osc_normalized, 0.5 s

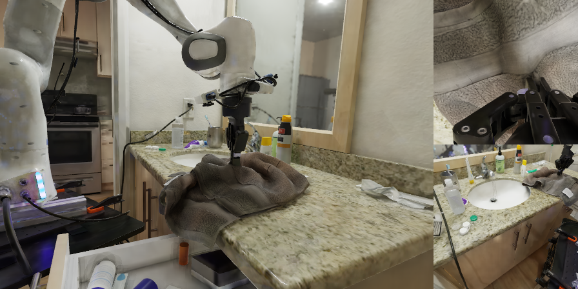R 487 306 74, 2 1 -100, -73 69 0, 9. Camera 813 -241 205, -57 81 -14, 81 58 4

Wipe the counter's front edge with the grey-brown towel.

[-0.355, 0.169, 0.000, 0.000, 0.000, 0.000, 1.00]
